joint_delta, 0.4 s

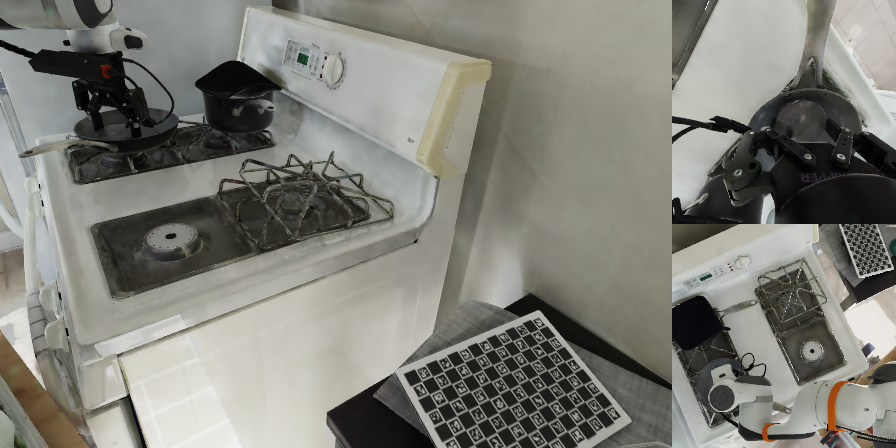R joints 29 20 15 -114 -6 136 23, 444 432 70, 1 5 -100, -43 90 4, 86. Camera 70 -466 410, 66 53 -53, 65 -76 4

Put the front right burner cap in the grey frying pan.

R521544490558473459536460
